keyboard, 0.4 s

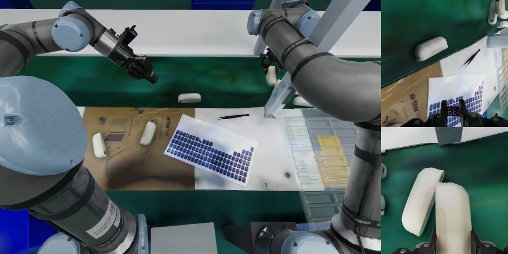R 384 710 628, 4 96 -26, -99 7 13, 40. L -140 579 481, 69 70 -19, 68 -71 -19, 18. Camera 774, 0 90 43, 100 0 0

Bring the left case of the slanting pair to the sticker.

R> a27 f4 w7 i3 q7 j2 x39 L> x10
